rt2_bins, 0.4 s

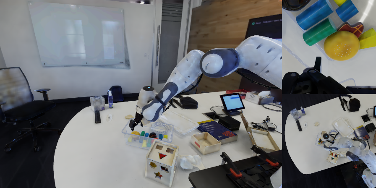R 658 386 93, 27 10 -96, -39 92 -1, 82. Camera -152 611 664, 90 -28 -35, -29 -96 2

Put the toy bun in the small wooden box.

0 136 130 101 127 127 128 18
